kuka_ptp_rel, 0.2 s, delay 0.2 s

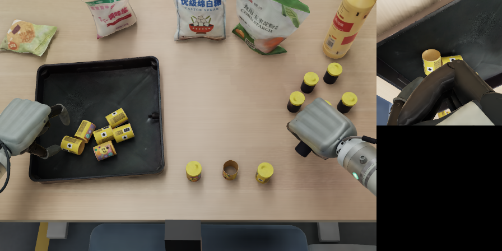R joints 39 -82 -16 -98 -67 66 -55, 311 -228 62, -4 4 -100, 71 71 1, 25, tips -19 96 119, -35 118 143, -32 75 86, -48 77 74, -62 75 62. L joints -22 -87 10 -76 83 74 0, 322 270 75, 10 -47 -87, 92 -29 26, 44, tips 4 90 125, 20 129 145, 21 76 82, 37 80 72, 54 79 61. Camera 6 -17 867, 39 3 -92, 2 -100 -3

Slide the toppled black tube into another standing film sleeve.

R: PTP_REL {A1 -2.00, A2 -3.15, A3 -0.46, A4 1.01, A5 -0.10, A6 3.77, A7 -8.05}
R: GRIP(18.4)
L: GRIP(49.7)
